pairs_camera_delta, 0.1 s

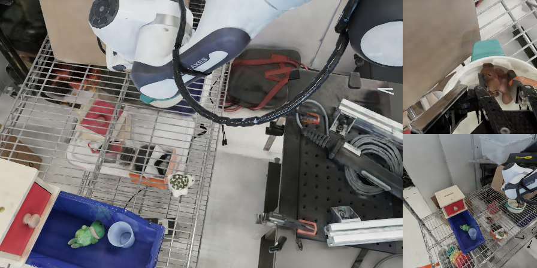R -76 -151 910, 27 19 94, 74 58 -33, 34. Camera 772, 0 -45 -89

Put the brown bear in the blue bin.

position x=-5 y=-1 z=+5 rotation rx=+0.4 ry=-1.5 rz=+0.8 grip=-34
